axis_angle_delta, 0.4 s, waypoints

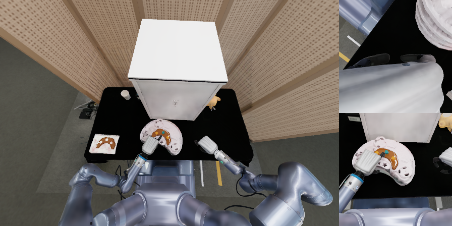R 271 -249 141, -12 23 -97, 78 63 6, 20, tips 6 101 107, -7 122 137, -14 88 86, -30 82 72, -47 87 66. L 308 45 135, 27 -39 -88, 84 -34 42, 66, tips -14 97 127, -8 150 141, 8 84 88, 24 83 75, 41 91 65. Camera 222 -24 901, 37 -1 -93, 0 -100 2

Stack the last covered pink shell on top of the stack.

right position: 0.0 0.0 0.0; gripper: 2.0; thumb: 0.0 0.0 0.1; index: 0.0 0.1 0.0; little: 0.0 0.0 0.0
left position: 0.3 -0.1 -0.3; rotation: 0.27 0.90 0.33 0.2; gripper: 2.3; index: 0.0 0.0 0.0
